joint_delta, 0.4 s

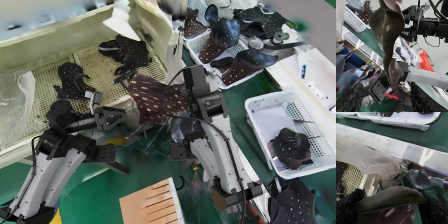R joints 16 38 55 -67 17 59, 188 -228 292, 66 -12 -74, -60 -67 -43, 67. L joints -24 7 22 -28 49 -40, 95 47 294, 28 -95 -16, -59 -30 75, 56. Camera -174 -110 880, 42 -1 -91, -4 -100 0

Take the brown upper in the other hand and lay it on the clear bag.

R501497501499504502460 L460525492549457481501
